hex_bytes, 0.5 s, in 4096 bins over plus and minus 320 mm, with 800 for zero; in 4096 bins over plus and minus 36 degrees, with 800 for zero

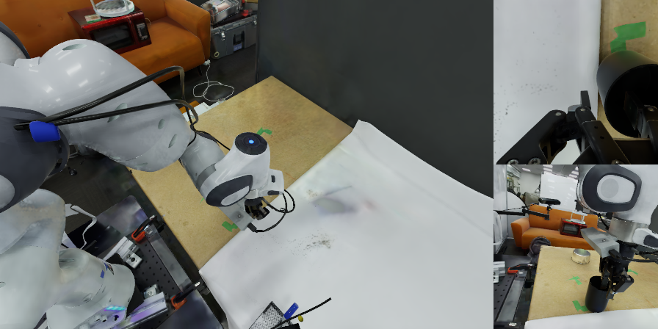R 10 736 335, 0 100 0, -69 0 73, 40. Camera 848, 0 82 58, 100 0 0

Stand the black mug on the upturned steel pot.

7FF7FF857800800800FE2
